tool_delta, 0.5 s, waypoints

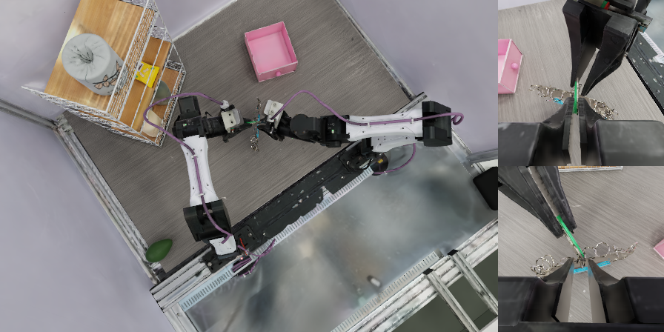R 38 1013 252, -86 40 31, 34 0 94, 21. L -6 974 245, 93 25 26, 27 -1 -96, 3. Camera 1181, 0 99 11, 100 0 0

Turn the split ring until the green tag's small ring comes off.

R499500497500501500501 L500500498500501501497
